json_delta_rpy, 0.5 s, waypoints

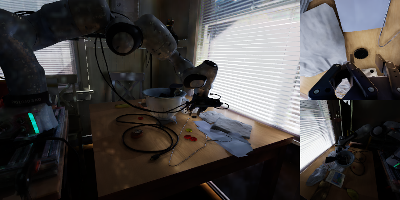R 791 31 27, 14 40 -91, -94 35 0, 49. Camera 154 -671 373, 41 87 -28, 90 -43 1

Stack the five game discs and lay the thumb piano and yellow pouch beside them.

{"arm": {"position": {"x": 5.3, "y": 4.7, "z": -14.6}, "rotation": {"roll": 0.1, "pitch": -0.3, "yaw": 0.2}}}
